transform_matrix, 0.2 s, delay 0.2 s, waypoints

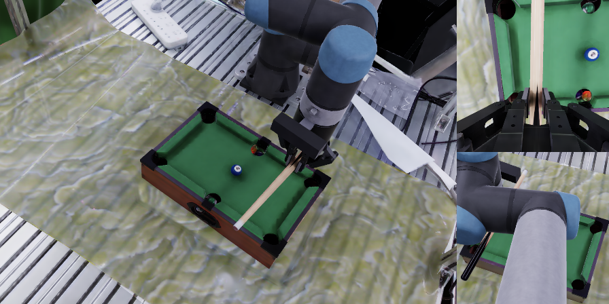R 324 178 153, -1 0 -100, -17 -98 0, 15. Camera 831 208 778, -57 -20 -80, -49 86 13
matrix: 0.985 -0.173 -0.010 0.324 -0.173 -0.985 -0.002 0.178 -0.009 0.004 -1.000 0.153; gripper: 0.015

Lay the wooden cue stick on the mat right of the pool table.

matrix: 0.987 -0.163 -0.003 0.328 -0.163 -0.987 -0.001 0.176 -0.003 0.001 -1.000 0.155; gripper: 0.000
